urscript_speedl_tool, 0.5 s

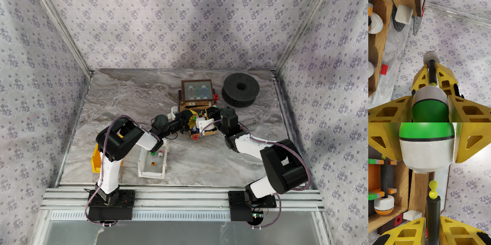R 111 815 515, -44 40 81, -14 -91 38, 10. L 48 817 486, 87 5 48, -8 -97 24, 29. Camera 952, 0 87 49, 100 0 0

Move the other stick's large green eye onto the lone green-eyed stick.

speedl(in_tool([0.001, -0.001, 0.000, 0.00, 0.00, 0.00]), a=5) # right
rq_move(255) # right
speedl(in_tool([0.000, 0.000, 0.000, 0.00, 0.00, 0.00]), a=5) # left
rq_move(204) # left
